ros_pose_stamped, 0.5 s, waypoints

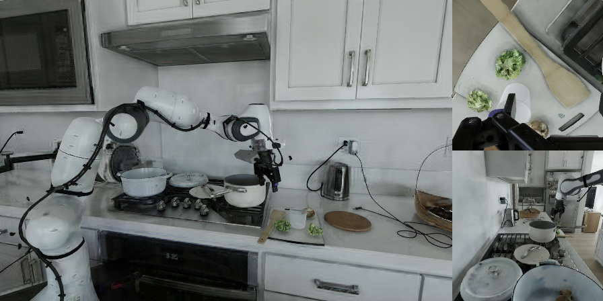R 700 -137 164, 16 -4 -99, 16 99 -2, 87. Camera 52 -815 476, 54 83 -16, 84 -55 -1
pose: {position: {x: 0.6998, y: -0.1367, z: 0.1639}, orientation: {x: 0.077, y: 0.994, z: -0.016, w: 0.079}}
gripper: {position: 0.0870}

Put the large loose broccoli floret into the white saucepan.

pose: {position: {x: 0.7024, y: -0.2083, z: 0.0952}, orientation: {x: 0.142, y: 0.985, z: -0.014, w: 0.102}}
